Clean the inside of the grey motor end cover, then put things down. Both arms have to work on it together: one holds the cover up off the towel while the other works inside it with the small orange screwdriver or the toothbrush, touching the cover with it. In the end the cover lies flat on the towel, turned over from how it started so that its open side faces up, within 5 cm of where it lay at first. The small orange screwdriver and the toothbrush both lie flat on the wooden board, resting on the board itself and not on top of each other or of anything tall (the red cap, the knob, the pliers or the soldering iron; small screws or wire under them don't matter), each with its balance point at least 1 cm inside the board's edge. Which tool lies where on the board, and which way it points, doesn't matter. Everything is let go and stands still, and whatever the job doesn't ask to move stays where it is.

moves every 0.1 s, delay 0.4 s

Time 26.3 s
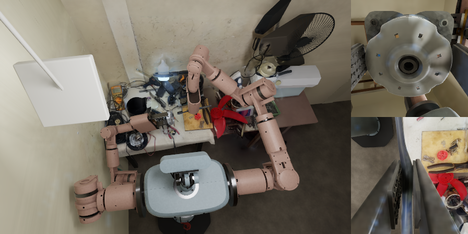C563 R518743383500600501496499600009e576697371 L490753378596475511475403498075e416803306

R486558533502530505493e496549506
R487564533502532505493e497555503
R491567531503533505493e497557499
R495570529503534505493e497559495
R499570527503533505493e497558491
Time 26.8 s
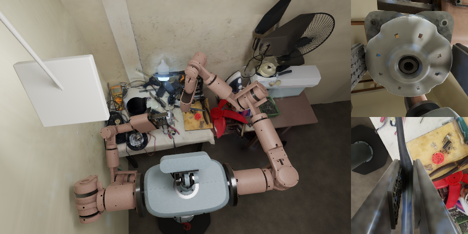C563 R512762397496600506536496593009e574712373 L490753378596475511475403498075e416803306

R503567522502531504493e497553488
R506563517502530503493e498549485
R508560513503528503493e498545483
R509552509503523502493e500540484
R510541505502518501493e500531486
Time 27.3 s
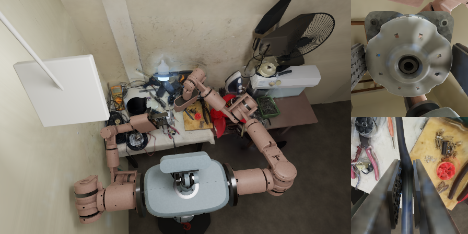C563 R510799415494598518587497548009e573742371 L490753378596475511475403498075e416803306

R508530502502513501493e500523488
R505519501501508501493e501515492
R502508500e500505497
hold
hold
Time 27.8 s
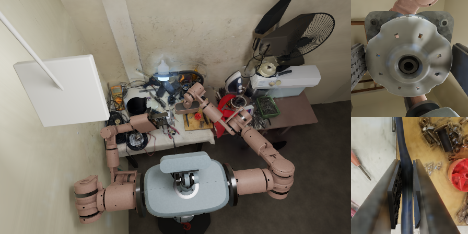C563 R514822420498597525599498512009e572760365 L490753378596475511475403498075e416803306

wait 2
R500506500
R501511500
R501507500
R501509499
R501512500
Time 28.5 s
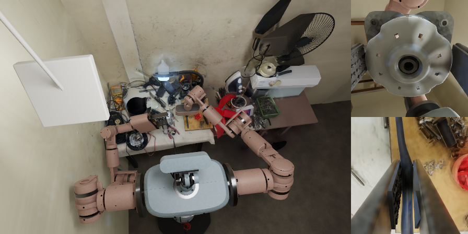C563 R514826420499597525600500507009e573763363 L490753378596475511475403498075e416803306

R501511500
R500509500
R500507500e503498502
R500506499e504498503
R501506499
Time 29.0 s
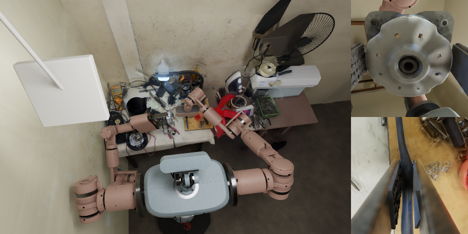C563 R514831420498597525600500507009e573765362 L490753378596475511475403498075e416803306

R501503501
R500502500500500500517
R500500500500500500517
R500500500500500500508
hold
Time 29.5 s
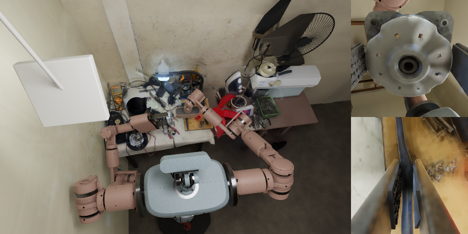C563 R514834419499597525600499507009e574766362 L490753378596475511475403498075e416803306

hold
hold
R500491500
R500482500
R500473501
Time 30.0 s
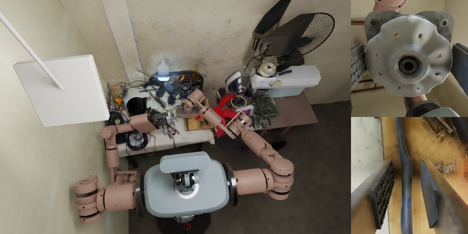C563 R515834420499597525600499507024e574765362 L490753378596475511475403498075e416803306

R500467501
R499480501
R499493501
hold
hold
hold
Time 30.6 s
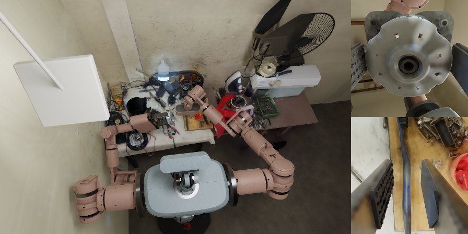C563 R515822420499597526600499507024e574762364 L490753378596475511475403498075e416803306

R496501499500496500500e500498501
R485503498500488500500e500494503
R474505497500478500500e499489505
R467505497501472501500e499484506
R466506498502470502500e500482507
R470506501503472502500e500481507
R477504504503477501500e499482506
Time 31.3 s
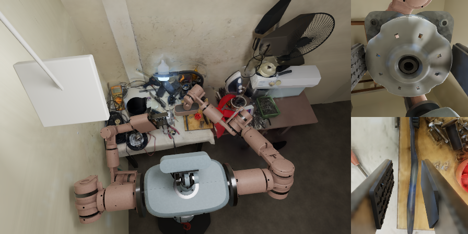C563 R509825419494597524597499525024e574758366 L490753378596475511475403498075e416803306

R484501506503482501500e498485505
R490499505502490501500e500490503
R497500503501497500500e500496501
hold
hold
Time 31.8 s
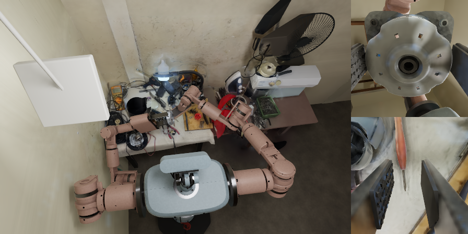C563 R495827419480596522574500567024e573751368 L490753378596475511475403498075e416803306

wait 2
R499504500
R499508500
R499507500
R500507500
R500509500
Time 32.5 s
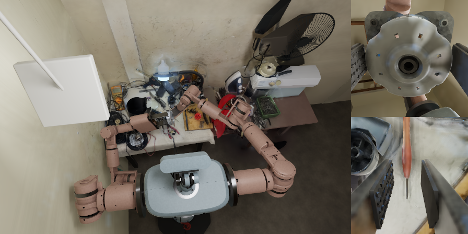C563 R494827420480595522573500569024e573749369 L490753378596475511475403498075e416803306

R500510500
R500510499
R500510499
R500510500
R500508500
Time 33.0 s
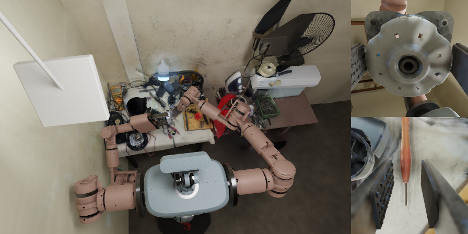C563 R493831420479595522573500569024e572750368 L490753378596475511475403498075e416803306

R500505500
R500504500
R500503500
R500503500
R500503500
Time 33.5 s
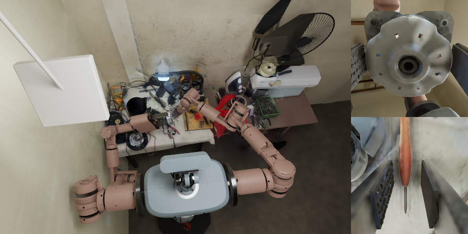C563 R493835420479595522573500569024e571752367 L490753378596475511475403498075e416803306

R500503500
R500500500
R500500500
R501500500
R501499500
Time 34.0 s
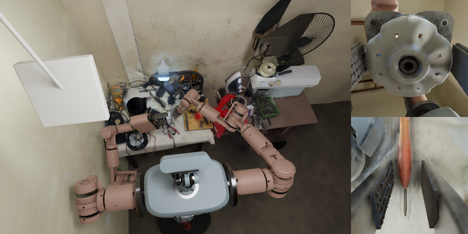C563 R493836420480595522573499569025e571753367 L490753378596475511475403498075e416803306

hold
R500500500500500500476
R500499500500500500476
R503499497500500500495
R506499494500500500495
R509500492500500500495
R510500491
R507500494
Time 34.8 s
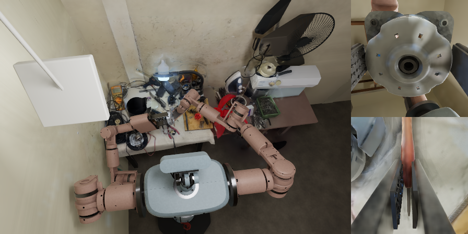C563 R493836420479595523572499569006e572753367 L490753378596475511475403498075e416803306

R505490496
R504480496
R503471498
R501465500
R500477501
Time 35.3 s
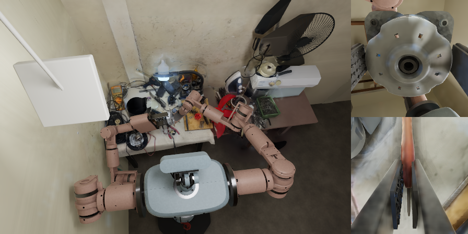C563 R497835416479595522572500569006e578754369 L490753378596475511475403498075e416803306

R500492501
R500498501
hold
hold
R503501499500502500495e502502500
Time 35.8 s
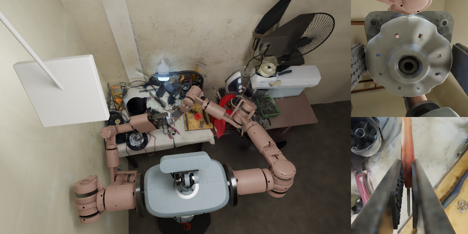C563 R497823416479595523572499569006e580751371 L490753378596475511475403498075e416803306

R513502496499506500495e509507500
R525503491498510499495e518515499
R536504490498515499495e526520498
R543504489500518500495e531523497
R546503490501518500495e533523495
R546503491501517500495e530521494
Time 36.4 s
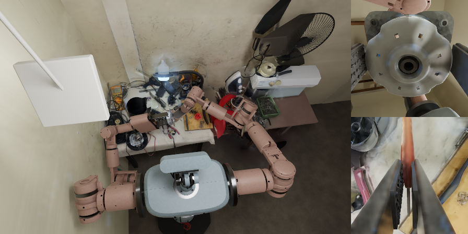C563 R503824413482596523578500562006e584754371 L490753378596475511475403498075e416803306

R538501494502515500495e524516494
R524501496501509499495e514509496
R510501498500503499495e505503499
R502500500
hold
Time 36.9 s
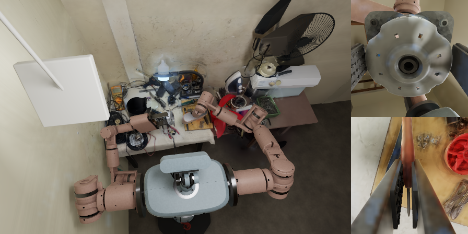C563 R524825409489595529594500534006e597763369 L490753378596475511475403498075e416803306

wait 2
R500506500
R500512500
R500514500
R501514500
R500512499
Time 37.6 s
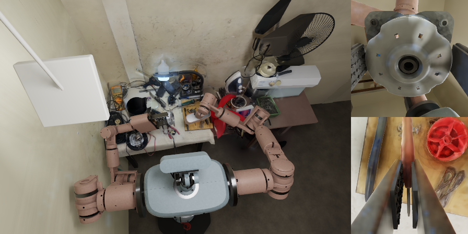C563 R526825408491595529595499532006e599765368 L490753378596475511475403498075e416803306

R500509499
R500507500
R500506500
R500504500
R500503500
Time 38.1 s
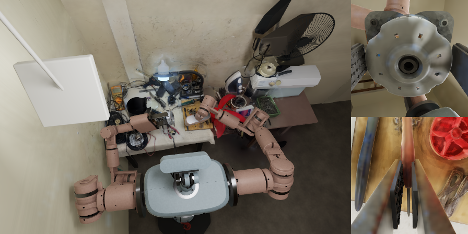C563 R526831408491595529595499531006e600767367 L490753378596475511475403498075e416803306

R500502500500500500519
R500501500500500500519
R500500500500500500509
hold
hold
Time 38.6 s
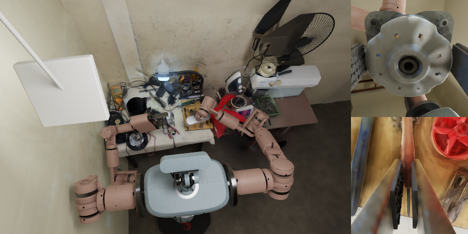C563 R526833408491595529595499531016e600768366 L490753378596475511475403498075e416803306

hold
R500491500
R500482500
R500482499
R500484501501500501500
R499480500503497504509
R499474498504495507509
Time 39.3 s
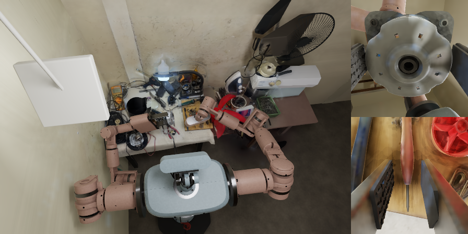C563 R527831408491595529595499532024e601768366 L490753378596475511475403498075e416803306

R500474498506493510508
R500475498508492512505
R501478497509491513506
R501478496509490514505
R502479496509491514507
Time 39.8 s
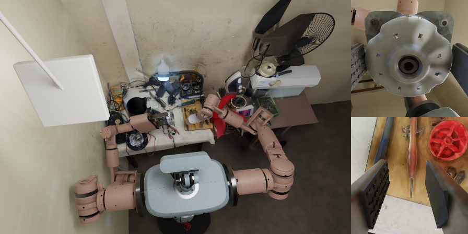C563 R526819407480592534592506538036e608766367 L490753378596475511475403498075e416803306

R501479496509491513505e548494488
R501479496508490513506e559453501
R502478496508490513505
R506475500510491513507
R504476499510491513505e540457490
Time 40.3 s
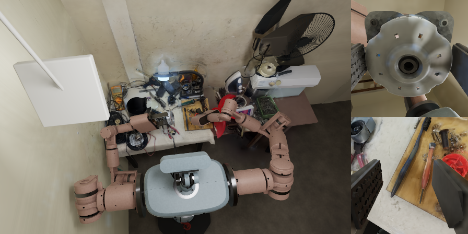C563 R524807405451577542580521556047e630763363 L490753378596475511475403498075e416803306

R503476498510490512507
R501475498509490514505
R501478496508491514506
R502479497507492514505
R498477494508491514500
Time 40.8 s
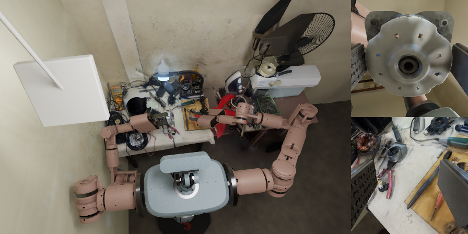C563 R523794403426554541561527575060e653741362 L490753378596475511475403498075e416803306

R497475494508491514500
R490473488509490513500
R484472482511489513500e489496509
R482474479509490513500e491511506
R481476477509490513500
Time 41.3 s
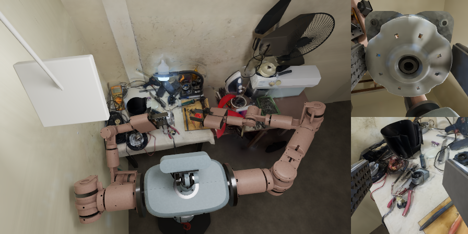C563 R522783399409527532539529587066e659732359 L490753378596475511475403498075e416803306

R480474477509490514500
R480475476508490514500
R479475476508489514500
R479474476509489514500
R480475476509490514500
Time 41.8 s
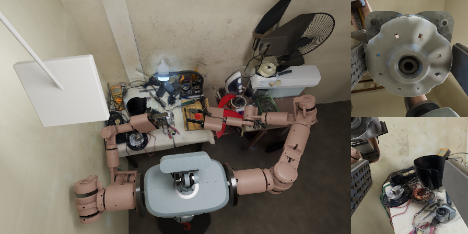C563 R513768389401499517516519597066e651729365 L490753378596475511475403498075e416803306

R480475476508490514500
R484480481507492511500
R487484485505494508500
R493492492502497504500
R497498497
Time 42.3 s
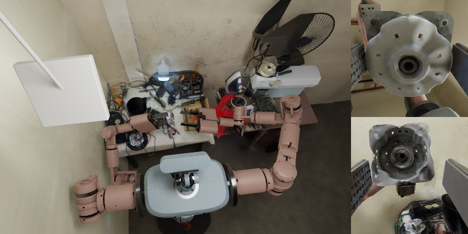C563 R503754377404473496494505600066e641736370 L490753378596475511475403498075e416803306

hold
hold
hold
R500499496500500500460
R499497492500500500460
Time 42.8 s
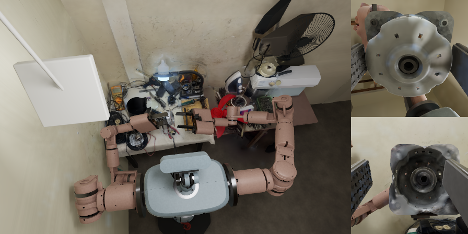C563 R499750373406466490489500599066e635740372 L490753378596475511475403498075e416803306

R499497490500500500481
R499498493500500500494
R497500496
R495501497
R494502497
R494502497
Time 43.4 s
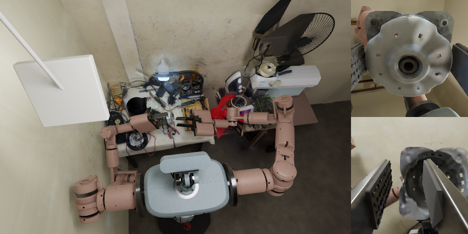C563 R499749370407466489489499599027e635740371 L490753378596475511475403498075e416803306

R494501498
R495501499
R495501499
R496501500
R496501500
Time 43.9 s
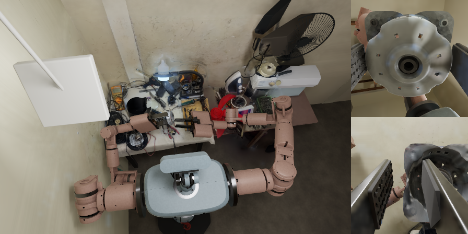C563 R497750368406466489489499599026e634741372 L490753378596475511475403498075e416803306

R496501500
R497501499
R497501499
R497501500
R497500500
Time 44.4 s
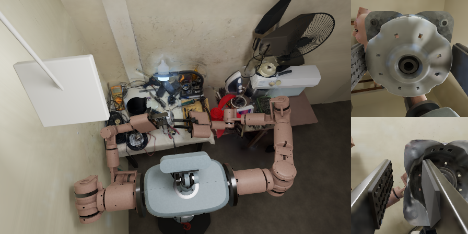C563 R495751368407466489489499599026e632742372 L490753378596475511475403498075e416803306

R498501500
R498501499
R498501499
R498500500
R497500500
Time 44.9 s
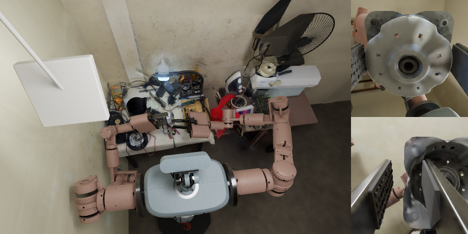C563 R493751368407466489489499599026e631743372 L490753378596475511475403498075e416803306

R497501500
R498501500
R499500500500500500475
R499499500500500500475
R499499500500500500494
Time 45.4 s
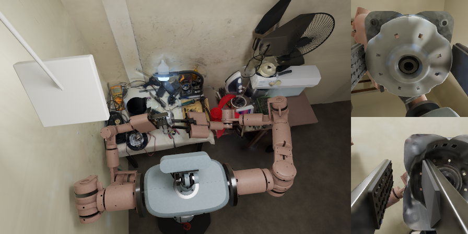C563 R492751368407466489489499599026e630743372 L490753378596475511475403498075e416803306

R500500499500500500494
R500500499500500500494
hold
L500500500500500500514
L500500500500500500508
L500500500500500500505
hold
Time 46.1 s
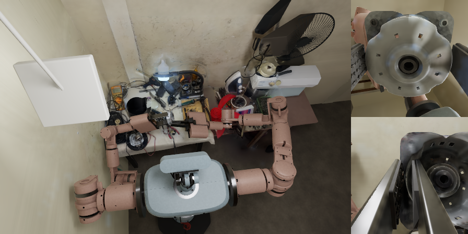C563 R492751368406466490489500599007e630744373 L490753378596474511475403498075e416803306

hold
hold
L496501499
L491502499
L488503499
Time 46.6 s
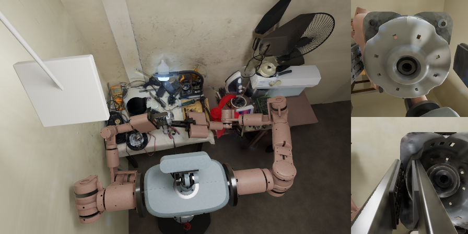C563 R492752368406467490489500599007e630744373 L490753378596474511474403498083e415803306

L487504499e479501496
L488494499e476499499
L487485499
L487472498501500494500
L487463499502499487500
L488459499502500485500
L489460498502500485500e505500501
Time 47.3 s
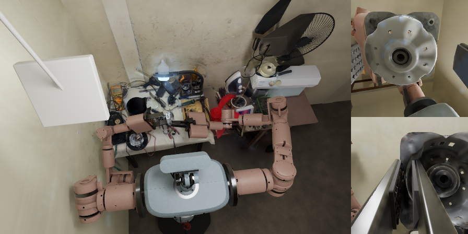C563 R492752368406467490489500599007e630744373 L483751378596474511474403498083e410803306

L488459498502500484500e505500500
L488461499501500485500
L488459498501500485500
L488459498502500484500
L493477499501501491500e502499502
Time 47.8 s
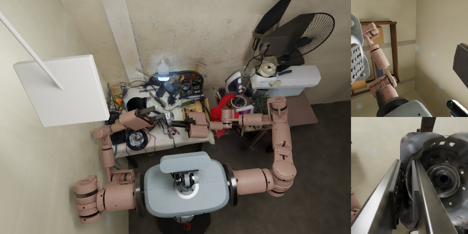C563 R492752368406467490489500599007e630744373 L477730377586451509451413494083e412802307

L498493500e493500501
hold
hold
hold
R498501503e498499501
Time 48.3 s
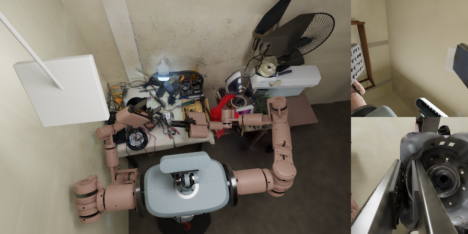C563 R492752368406467490489500599007e630744373 L472716376575435508435424494083e417802308

R491507510500503497494e494498502
R482515519501506493494e490498504
R475523527501509490494e484497505
R470531534501511488494e479496507
R466539537500511485494e474495507
R465547537500511481494e470494507
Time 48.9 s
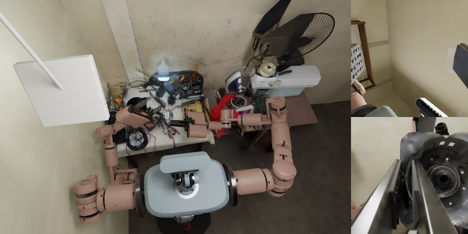C563 R488755372404471493493500600007e627743373 L472716376575435508435424494083e416802308

R466553534501510478494e468492507
R470558529501508476494e465491506
R475561522500506475494e463490505
R479561513499504474494e461489503
R484559504499501473494e460488501
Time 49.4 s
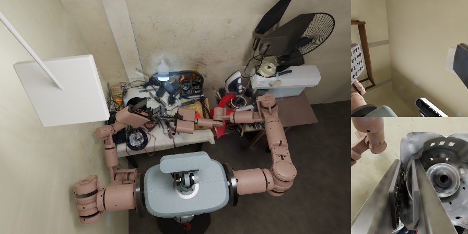C563 R472777391401501514514496599007e614741376 L472716376575435508435424494083e416802308

R489554494498498474494e461487500
R493547485497496476494e462487498
R496541477496493477494e463488496
R499533471495492479494e464486495
R501524468495492482494e468487494
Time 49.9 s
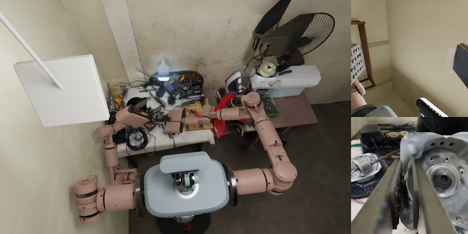C563 R463809397414547519515489598007e596735378 L472716376575435508435424494083e416802308

R501517468495491485494e472489494
R502512470495491488494e476491494
R502507473495492491494e481493494
R501503480497494493494e486495496
R500501488498497496494e492497497
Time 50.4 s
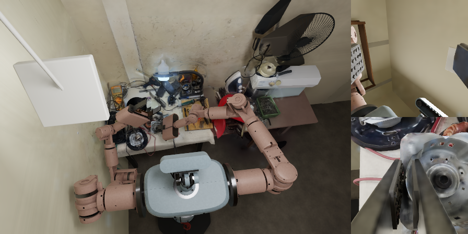C563 R463825383435576503497494600007e580730376 L472716376575435508435424494083e416802308

R500500495e497499499
hold
hold
hold
hold
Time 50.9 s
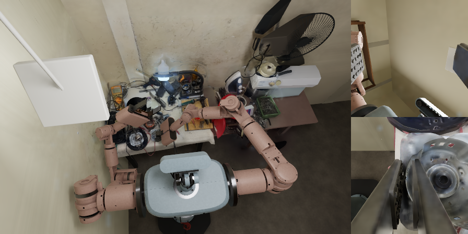C563 R464827374443582493488500599007e573727374 L472716376575435508435424494083e416802308

R500504500
R500508501
R500508500
R500509499
R500510500
R500507500
R500504499e504512500
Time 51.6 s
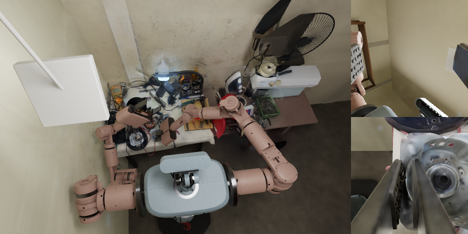C563 R464829375443582493488500599007e573729373 L472716376575435508435424494083e416802308

R500503499e505512500
R500503500
R500504500
R500504500
R500504500
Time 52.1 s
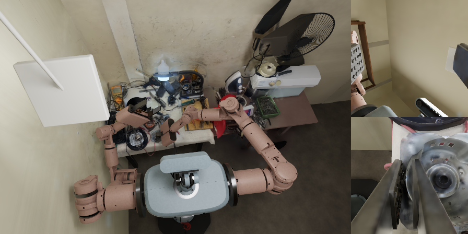C563 R464832375443582494488499599007e573732373 L472716376575435508435424494083e416802308

R500500500
R500500500
hold
R501500500
R501499500
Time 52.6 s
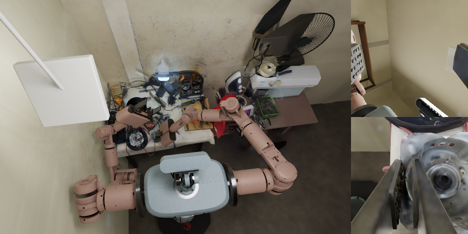C563 R463832375442581494488499599007e573734373 L472716376575435508435424494083e416802308

R501500500
R501500500500500500514
R501500500500500500514
R503488500500500500507
R504476500
R515462503
R525453504e531465511
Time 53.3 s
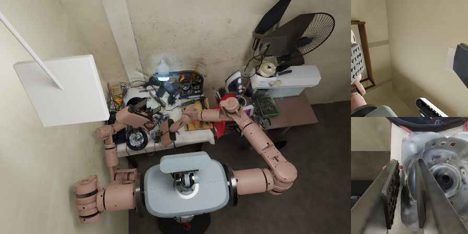C563 R463832375443582494488499599020e575732373 L472716376575435508435424494083e416802308

R531450508e538463510
R532451508
R521470506
R506490504
hold
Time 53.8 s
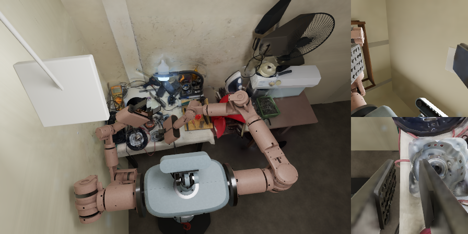C563 R472815375443582493487500599020e582721376 L472716376575435508435424494083e416802308

hold
hold
hold
hold
hold
